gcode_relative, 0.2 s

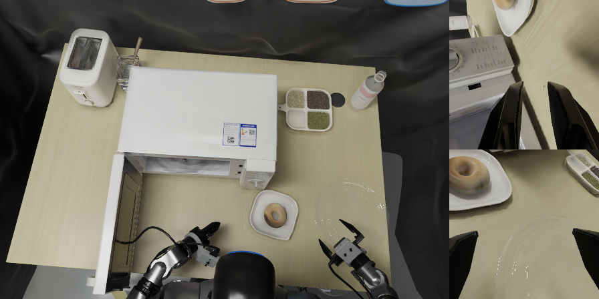R 200 -266 103, 71 53 -47, 70 -62 36, 81. L 191 78 71, 59 -60 -54, -37 39 -84, 20. Camera 76 56 1138, 32 1 -95, 8 -100 1

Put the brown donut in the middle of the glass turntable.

T1 G91 G1 X9.3 Y33.6 Z-6.3 A4.3 B8.5 C1.5 S81.8
T2 G91 G1 X2.8 Y-27.0 Z-7.8 A0.9 B0.7 C-4.6 S19.5
